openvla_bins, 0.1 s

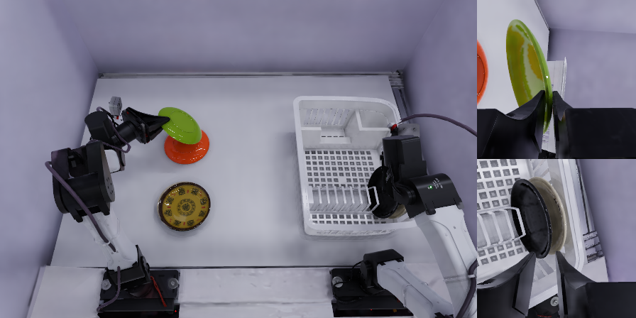R 396 56 832, 41 -17 90, 91 1 -41, 26. L -221 -115 1006, 66 -56 50, 11 -58 -81, 6. Camera 968, 0 -50 -87

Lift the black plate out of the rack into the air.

129 129 130 128 128 128 70 128 129 130 128 128 129 0
